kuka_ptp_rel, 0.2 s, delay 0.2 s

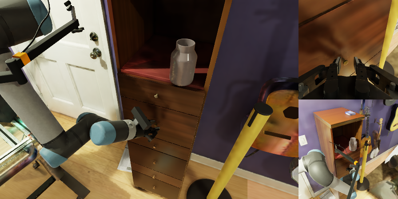R joints -211 -9 68 -164 -35 305, 825 -99 -206, 55 63 -55, 62 -75 -24, 29. Camera 863 -617 418, -8 74 -67, 99 10 -1

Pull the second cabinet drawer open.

PTP_REL {A1 0.02, A2 0.02, A3 -0.04, A4 -0.05, A5 -0.01, A6 0.04}
GRIP(29.1)
